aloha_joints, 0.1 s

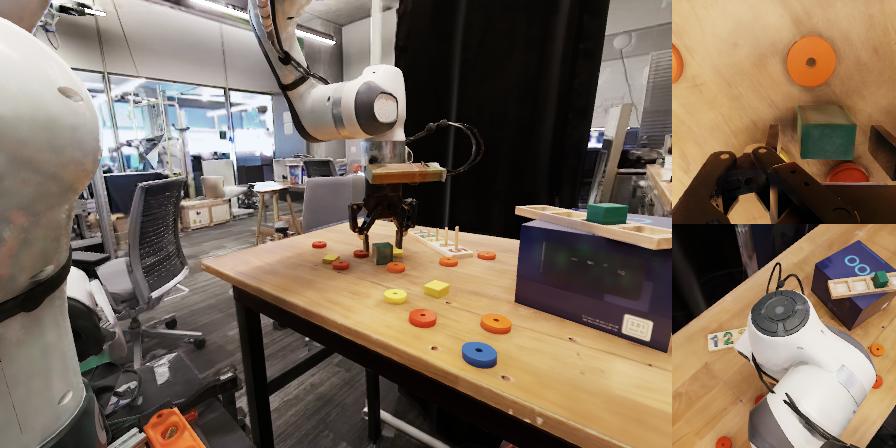R joints 25 18 -11 -120 5 137 -51, 565 141 33, 0 -1 -100, -88 48 0, 64. Camera 62 -304 232, 63 75 -21, 76 -65 -3
[0.434, 0.308, -0.196, -2.095, 0.087, 2.399, -0.891, 0.78]

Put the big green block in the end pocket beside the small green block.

[0.435, 0.307, -0.197, -2.098, 0.090, 2.403, -0.896, 0.28]
